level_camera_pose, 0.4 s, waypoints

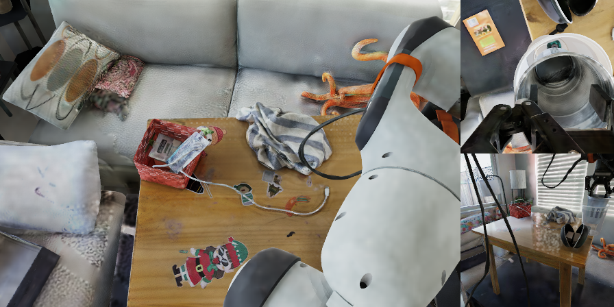R 382 639 417, -6 100 2, -97 -6 25, 59. Camera 800, 1 84 54, 100 -1 0
R595660354494600502403494525059

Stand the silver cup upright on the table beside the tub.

R592628352493600501404493526060
